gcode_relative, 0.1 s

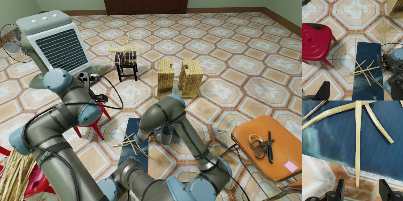R 538 47 88, 0 0 -100, 96 27 0, 54. L 377 291 772, 47 0 -88, 1 -100 0, 88. Camera -79 -6 1315, 65 2 -76, 1 -100 -2

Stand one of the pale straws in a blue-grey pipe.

T1 G91 G1 X-1.3 Y-0.8 Z-19.0 A0.0 B0.0 C0.0 S54.0
